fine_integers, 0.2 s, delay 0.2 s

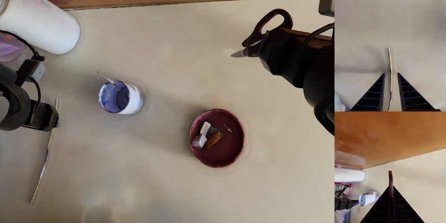R 464 -200 236, 58 44 -69, -3 -83 -56, 6. L 341 281 17, -7 1 -100, -17 -99 0, 27. Camera 303 -200 861, 7 24 -97, 2 -97 -24
46418,-19983,23641,-24529,2785,-7635,579,34103,28090,1666,-31235,2705,1162,2681

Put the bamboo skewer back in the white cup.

46422,-19988,23644,-24534,2807,-7634,0,34118,28136,996,-31229,2676,1140,2764
